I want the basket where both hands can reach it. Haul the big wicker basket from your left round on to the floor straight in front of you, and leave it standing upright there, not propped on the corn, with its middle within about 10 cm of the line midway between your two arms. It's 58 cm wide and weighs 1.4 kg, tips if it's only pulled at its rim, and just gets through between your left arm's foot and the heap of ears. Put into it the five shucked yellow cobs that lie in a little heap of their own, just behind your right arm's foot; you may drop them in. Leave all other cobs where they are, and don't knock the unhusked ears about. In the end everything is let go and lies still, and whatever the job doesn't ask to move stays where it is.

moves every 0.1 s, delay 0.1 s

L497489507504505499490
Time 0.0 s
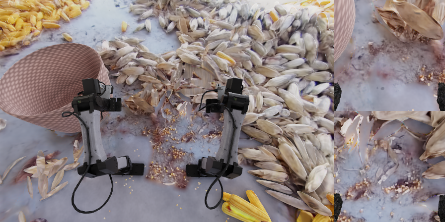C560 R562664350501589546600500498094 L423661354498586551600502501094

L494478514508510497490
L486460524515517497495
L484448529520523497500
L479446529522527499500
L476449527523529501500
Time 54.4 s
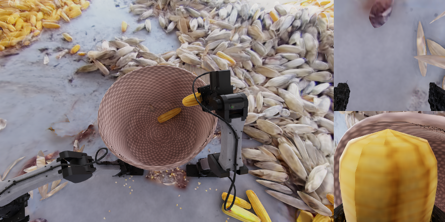C560 R536636348488575565529565430056 L347680235475596485452501588078

R459490515512476495490
R474486516513485498490
R485482514513491501490
R494479513514495502490
R496479513514497503490
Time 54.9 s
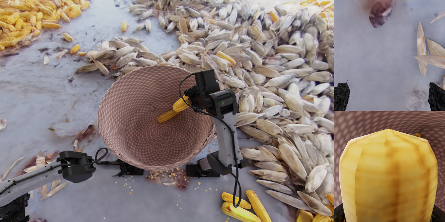C560 R525639349479578559548561437056 L347680235475596485452501588078

R495479513513497503490
R496479512513497503490
R496479511513498503490
R497481509511498504490
R497483506509499504490
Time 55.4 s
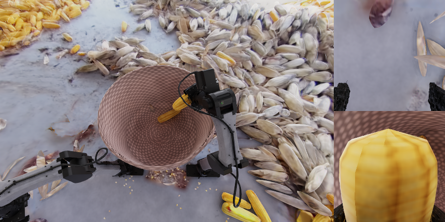C560 R524638350478575562550564441056 L347680235475596485452501588078

R498487504507499503490
R498492503504500502490
R498496502
R499499502
hold
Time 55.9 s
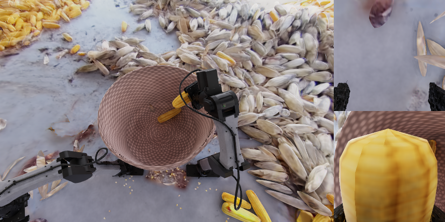C560 R524634352476570568549569446056 L347680235475596485452501588078

hold
R499501500500500501522
R499500501500500501522
R499501500499500501519
R500503499
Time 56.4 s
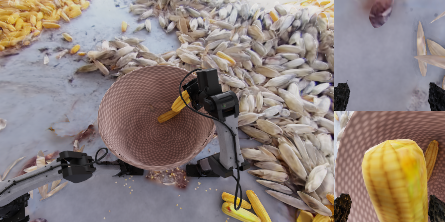C560 R523633352475568569549570448076 L347680235475596485452501588078

R501505497497500499500
R502506497497500499500
R517503496498505498500
R531500496499509497500
R553496494500516495500
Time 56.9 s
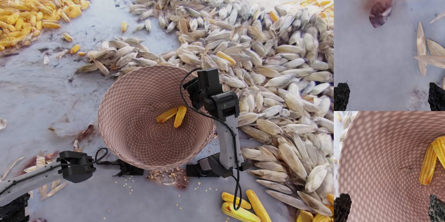C560 R525632353476568570547571447077 L347680235475596485452501588078

R565492489502519493500
R575493485501522491500
R578498482499524490500
R578509482494524491500
R576519483490524493500
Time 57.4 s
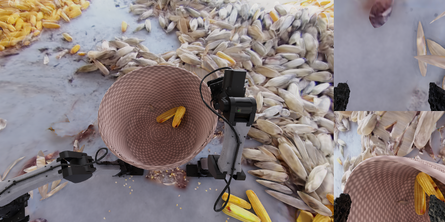C560 R554629351505565575530571436077 L347680235475596485452501588078

R573531482485523496500
R569540481482521500500
R566547479480519504500
R564551479480518507500
R560554476480516510500
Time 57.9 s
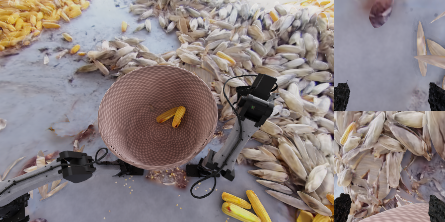C560 R587638342534574558503561421077 L347680235475596485452501588078

R557554472481515512500
R551552462483515514500
R545552455485514515500
R534551445486514516500
R525550439488514516500
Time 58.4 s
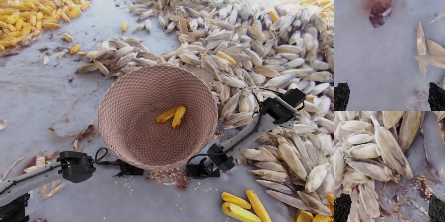C560 R611655325536587533470544415077 L347680235475596485452501588078

R516548435489513516500
R510545432490513516500
R503541430492513515500
R499538429493513515500
R493538429493513515500
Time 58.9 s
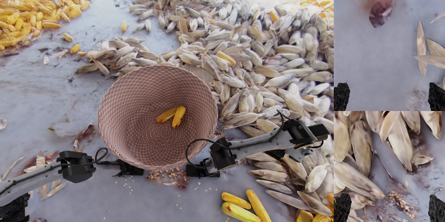C560 R620672296525596515441527424077 L347680235475596485452501588078

R491537430494512515500
R489540430495512515500
R488541429495512515500
R487545429495512516500
R486547429496511516500
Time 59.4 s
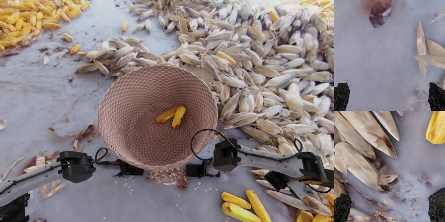C560 R617684266515599506420516442077 L347680235475596485452501588078

R485548433497511515500
R484548435497510514500
R483543447498508513500
R484537456498506511500
R486526475499502510500
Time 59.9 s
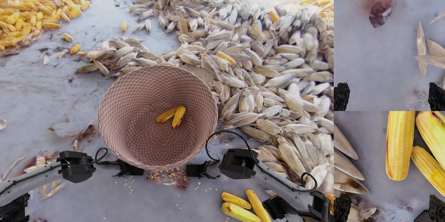C560 R614700239506600502409506460077 L347680235475596485452501588078

R487517490500499509500
R488512500501497508500
R487511502502497509500
R486511503502498509500
R486511503502498509500
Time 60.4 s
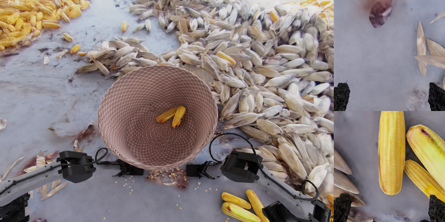C560 R614702234506600500408505461077 L347680235475596485452501588078

R487510503502499508500
R490507504502499507500
R492503504502499505500
R494501504502500503500
R496500503
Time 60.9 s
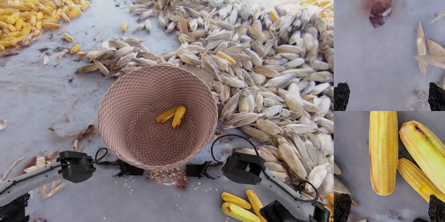C560 R611705234499600501408500460077 L347680235475596485452501588078

R498500502
hold
hold
hold
hold
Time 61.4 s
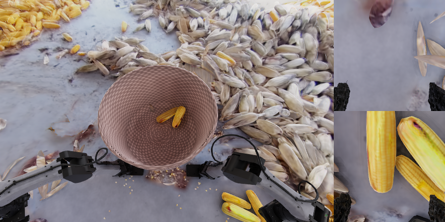C560 R611705235498600502408499460077 L347680235475596485452501588078

R500509510500500499488
R500518520500500499488
R499527531499501498493
R505526535496502493500
R508525527494503490500
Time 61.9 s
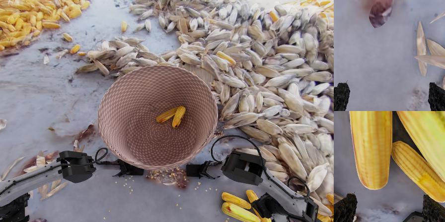C560 R606715243490599507410494458065 L347680235475596485452501588078

R511527518494504489500
R516529506495505489500
R518530500495504489500
R521524496496504489500
R521520495496503490500
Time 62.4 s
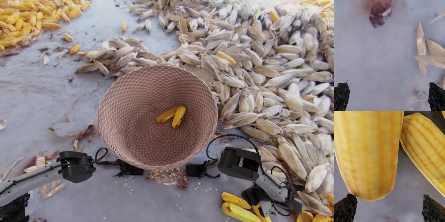C560 R603728251491599505409494459065 L347680235475596485452501588078

R520518494496503491500
R516520493496503493500
R513515491495503495500
R510510490495503496500
R509506489494503497500
